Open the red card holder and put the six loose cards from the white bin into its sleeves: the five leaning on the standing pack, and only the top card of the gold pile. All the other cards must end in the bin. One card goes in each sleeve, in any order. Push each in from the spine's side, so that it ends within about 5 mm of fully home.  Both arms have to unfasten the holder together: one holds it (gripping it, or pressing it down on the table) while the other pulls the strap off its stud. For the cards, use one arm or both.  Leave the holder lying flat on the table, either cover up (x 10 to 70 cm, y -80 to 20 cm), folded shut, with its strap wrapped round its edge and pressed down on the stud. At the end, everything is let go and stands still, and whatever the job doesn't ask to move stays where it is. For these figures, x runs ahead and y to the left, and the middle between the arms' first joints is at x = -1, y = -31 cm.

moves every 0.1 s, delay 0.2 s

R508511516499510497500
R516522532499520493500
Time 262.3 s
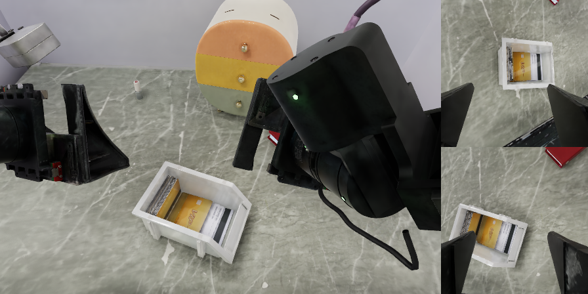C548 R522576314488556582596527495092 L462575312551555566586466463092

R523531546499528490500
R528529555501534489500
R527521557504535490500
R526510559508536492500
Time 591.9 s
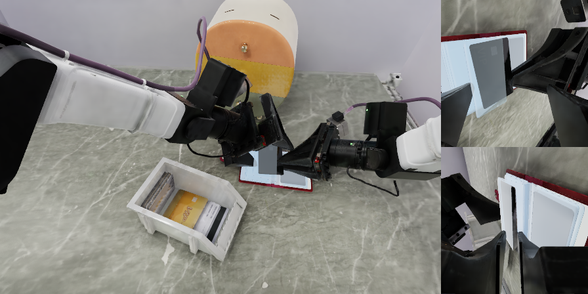C548 R537619344422544545545589492018 L532613346573558535566426484091

R499501496499499496500
R498499497500499497500
R497497498
R497496498
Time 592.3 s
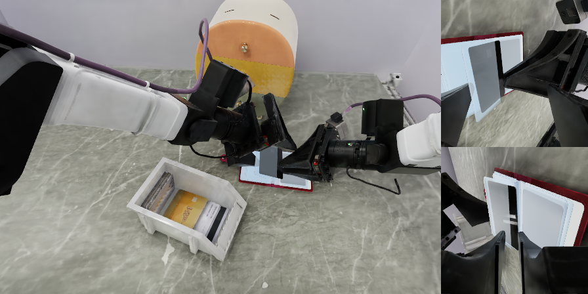C548 R538621344425549544550586490019 L533613346574557535565426484091

R497496498
R498497498
R499498499
hold
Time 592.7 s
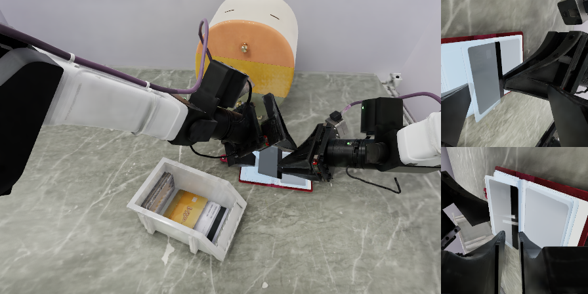C548 R537620343425549544551585492019 L533613346574557535565425485091

hold
hold
hold
R499499500
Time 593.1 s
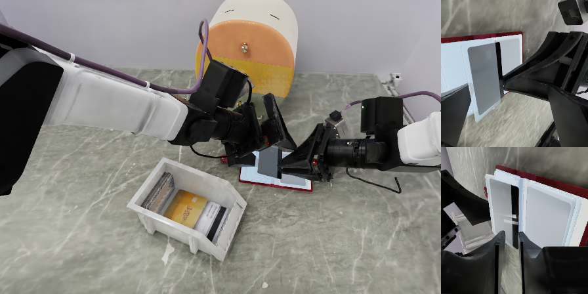C548 R537620343425550544551585492019 L533613346574557534565425485091

R498499500500499501500
R497499499
R496499499
R496499499500498501500
R496499499
R497499499
R498499500
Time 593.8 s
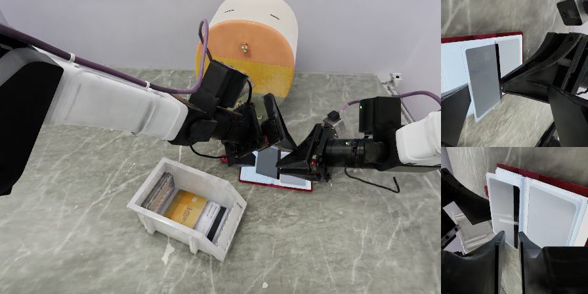C548 R536620343424550543552585492019 L533613346574557534565425485091

R498499500
hold
hold
hold
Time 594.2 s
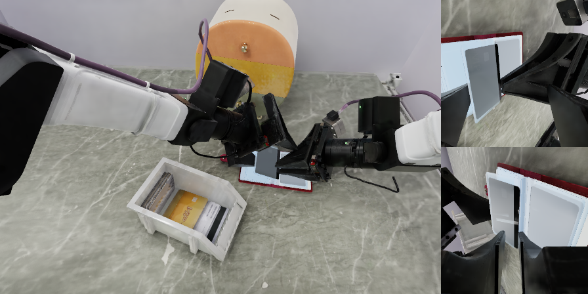C548 R536620343424550543552585492019 L533613346574557534565425485091

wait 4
R503500500500501500500
R507500502
R520493498499504497500
R532486494498506493500
R531486492498505493500
R534481490499504492507 L499498500
R534484486498502492507 L500496500
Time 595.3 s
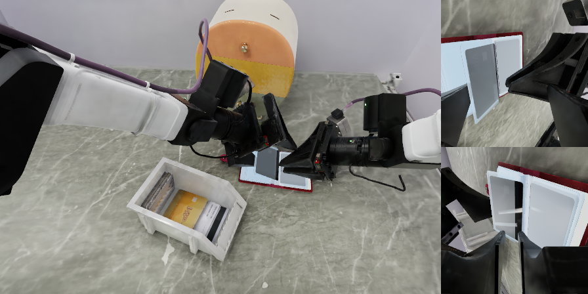C548 R541616342426551545553584491019 L533613346574557534565425485091

R534487482496501493505 L500495500501500499500
R536485476496501494508 L500494500
R535485471496501495507 L500492500
R530487468495499496505 L500491500
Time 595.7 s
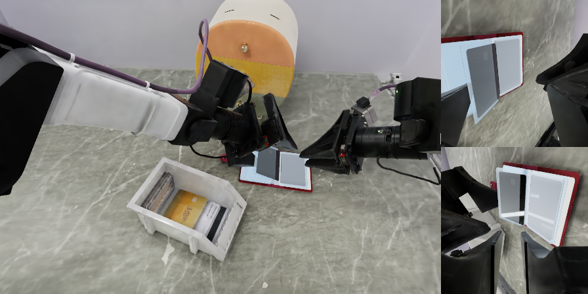C548 R550609340431554547558581492027 L533613346574557534565425485091

R527488463495499498507 L505489498502501498500
R526488460496498499507 L509487496502502498500
R523490459496498500505 L511485495503503498500
R514495468496498501500 L517481495504495498500
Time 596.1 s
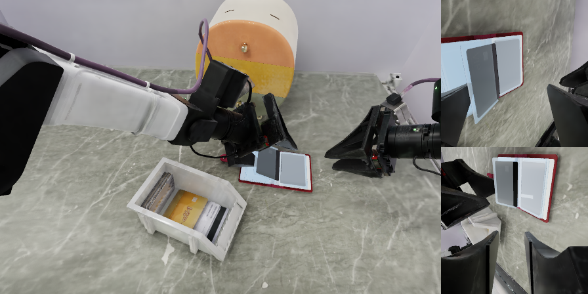C548 R559603333433557548561579490039 L533613346574557534565425485091

R505499478496497501500 L522476498504487498500
R499502486496497502500 L531474502504487498500
R499502491497498501500 L538471506504489498500
R500501494 L540476511504492498500
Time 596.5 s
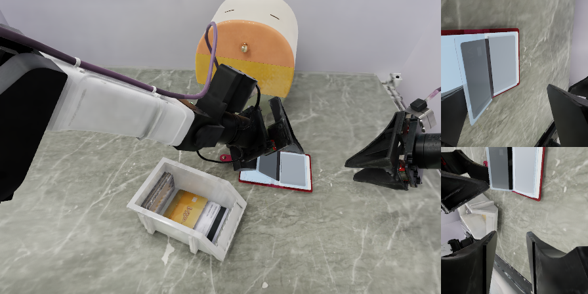C548 R563601326433558546561578489039 L538613342573558538566426487091

R500502495 L539492512503493501500
R500501496 L524514507500495504500
R500501497 L512525502498495507500
L503523501498496506500
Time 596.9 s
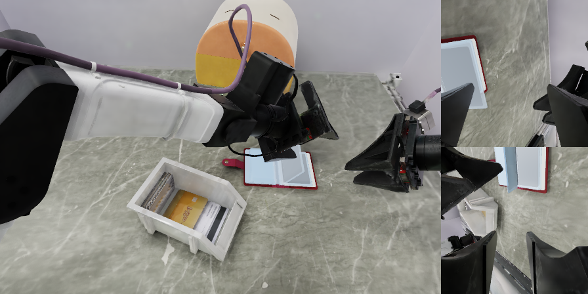C548 R563601325433559545561578489039 L553604344574551543562423484091

L503513504499496504500
L504489506502497500500
L504471505504497497500
R487499496500502500500 L490467501503497497500
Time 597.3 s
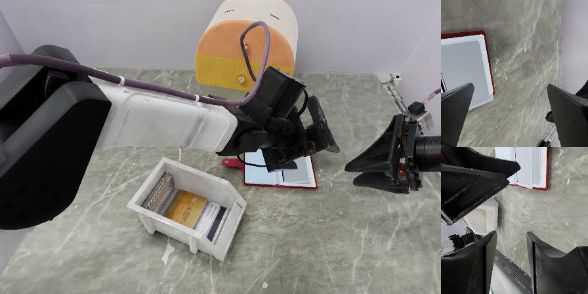C548 R562601325432559544561579489039 L553611343571556542566426487091

R472496492500504499500 L477465498501497498500
R461494488500506498500 L466461494500498498500
R467496491499506498500 L473461496501498497500
R471498496498509497500 L467465504501498496500
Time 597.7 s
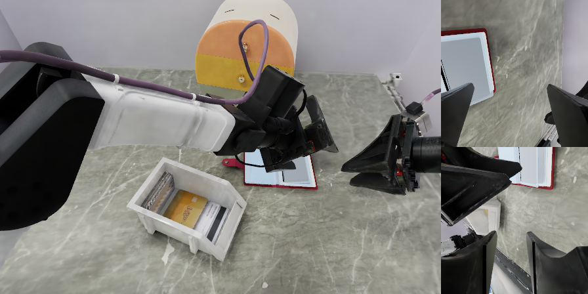C548 R556599322431558545560579490039 L549609340570557542567427487091

R473502498497512497500 L462474508501498497500
R465504493496513496500 L453482507
R473502496498511496500 L464481508502499498500
R475499501499514496500 L467476509505500497500
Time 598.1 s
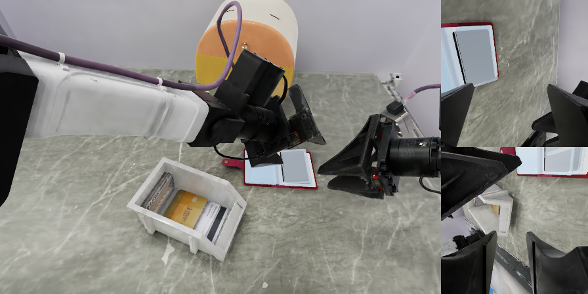C548 R544597318433559545561578489039 L539605341570558542567426491091

R475501503498515496500 L467475509506501496500
R468503498498516496500 L459479507505502497500
R476502500499513496500 L467479509505501497500
R478501504500516496500 L467479513506501497500
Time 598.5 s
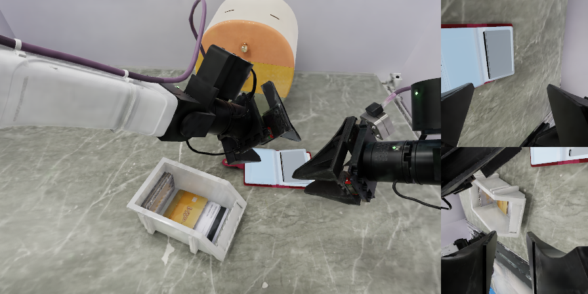C548 R532595314435561546563577487039 L528604342569559542567426492091

R477500506500517496500 L468481513507502497500
R468499503501517496500 L462485512506502497500
R476497505502515498500 L469485512506501497500
R477494511503518498505 L473478520507501496500
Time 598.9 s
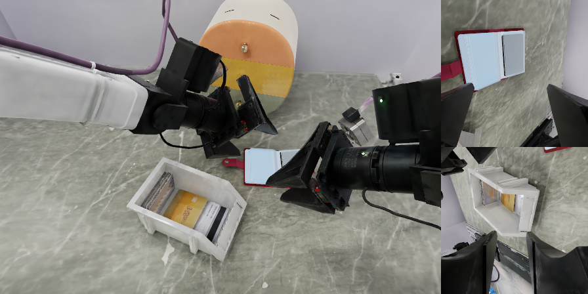C548 R522595310439564546565574482039 L518603346570558542567426493091

R475491514504519498505 L479473525508501496500
R464488512505518498500 L478469531509501496500
R470488514506515499500 L481470529509500496500
R473490521506516500500 L481469533509500496500
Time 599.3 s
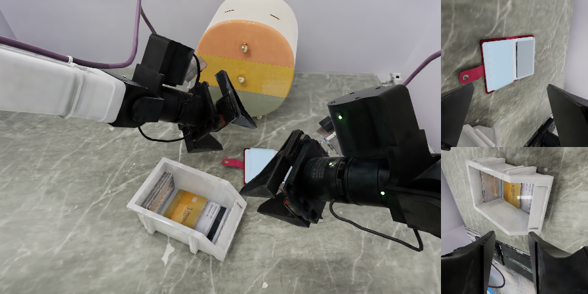C548 R512595306444568548567571478044 L510602352570556544565425493091

R473493525506516501500 L481473532508501497500
R465493524506515501500 L478473536507501497500
R457495523507512502500 L482481529505501499500
R456495527507511503500 L488494516
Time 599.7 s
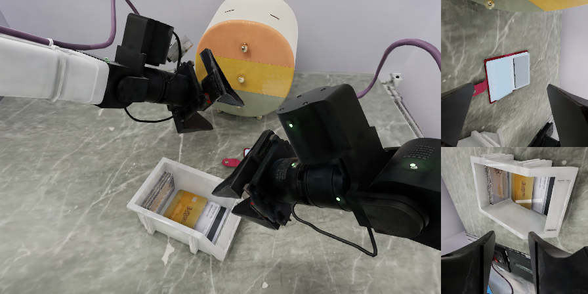C548 R502596307449570550568568474044 L504594362572549549562422488091

R462495529508511504500 L496504503
R461498529507510504500 L500505499
R460499528508509505500 L501503500
R466497525507509505500
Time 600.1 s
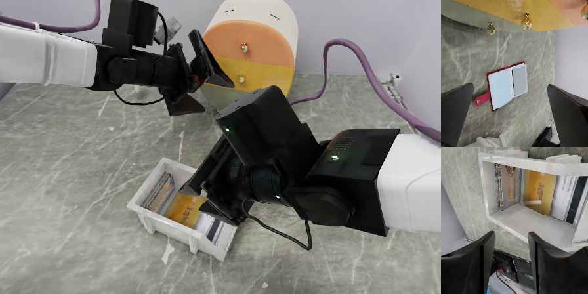C548 R491599311451571551568567472044 L501592366572548550562422487091

R476500522507508504500
R486501519507508504500
R490505518507508504500
R491509517507508504500
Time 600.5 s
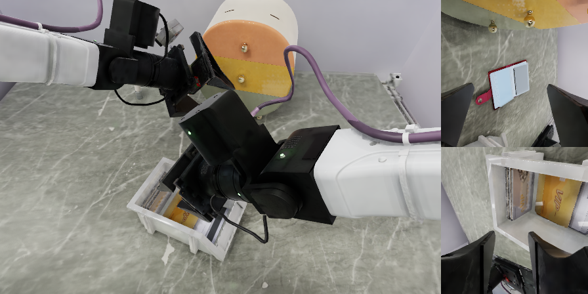C548 R483602314451570552568568472044 L501593366572549549562423486091

R494507515507507503500
R496509513506507503500
R499512511505507502500
R500515509505507501500
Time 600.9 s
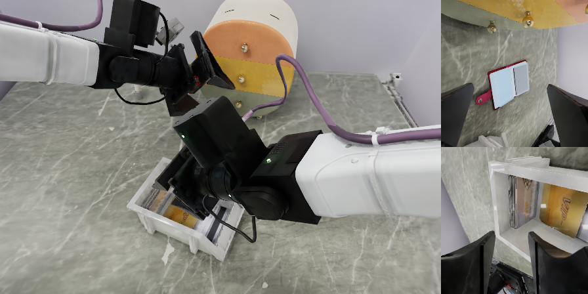C548 R480604316450568553566570473044 L501592366572549549562423486091

R502514508504507500500
R502511508504507500500
R501509509505507501500
R501511509505507501500
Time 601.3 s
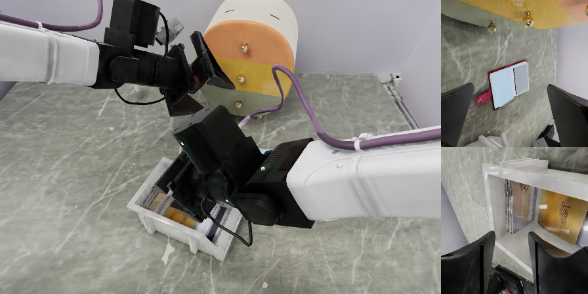C548 R480607316450568554566570473044 L501592366572549549562423486091

R502514509504507500500
R502513508504507500500
R502509508504507500500
R503506507504507501500
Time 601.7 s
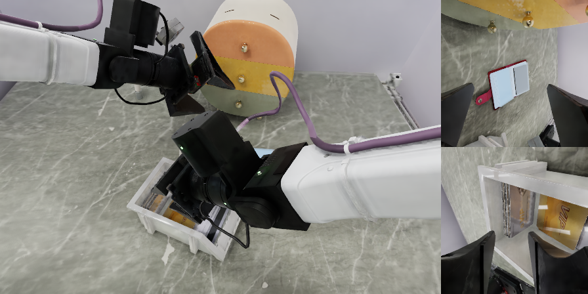C548 R479610317450568554566570473044 L501592366572549549562423486091

R504504507504507500500
R504504507504507500500
R504504507504506500500
R504505506504506500500
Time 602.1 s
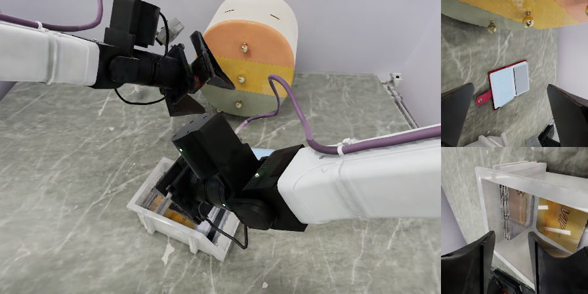C548 R479610317449567554565571473044 L501592366572549549562423486091

R504504506504506500500
R503503506503505499500
R502500505502504500500
R501498504
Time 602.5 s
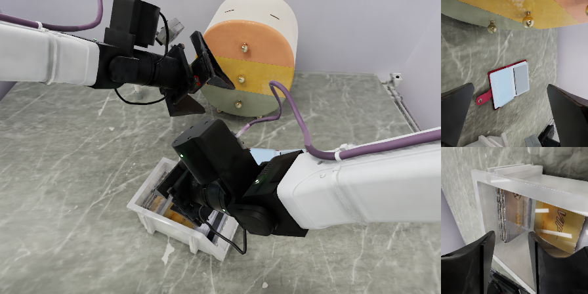C548 R480612318452566557564571472044 L501592366572549549562423486091

R501498502
hold
hold
hold
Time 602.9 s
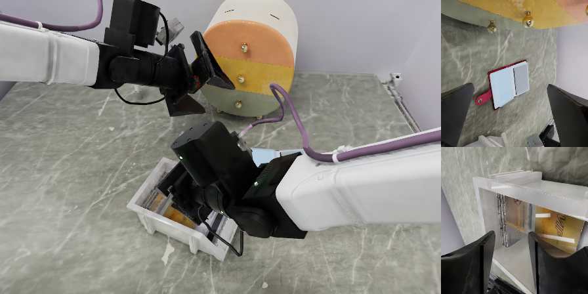C548 R480611319453565560563572471044 L501592366572549549562423486091

R500502499
R499503499500499499500
R499505498
R498506498499499498500
R498507498
R498507498
R497506498499498498500
R497505498
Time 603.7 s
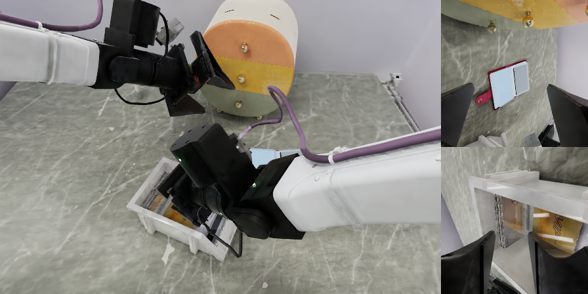C548 R480613319454566559564571471044 L501592366572549549562423486091

R497503499
R497501499
R497500499
R496499499
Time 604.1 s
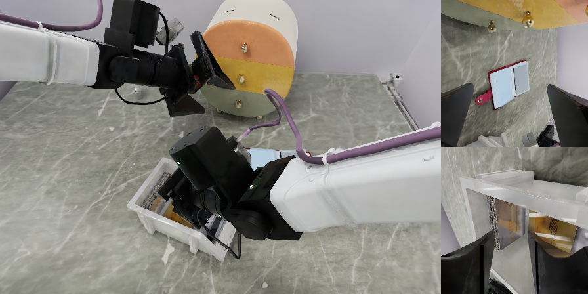C548 R480615318454567558565570470044 L501592366572549549562423486091

R496499499
R497499499
R497498500
R497497500
R497497500
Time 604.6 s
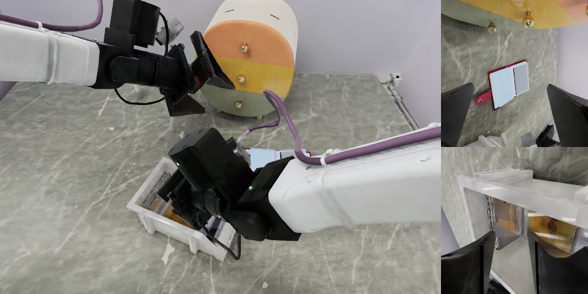C548 R480615318454568558565570470044 L501592366572549549562423486091

R498498500
R498499500
hold
hold
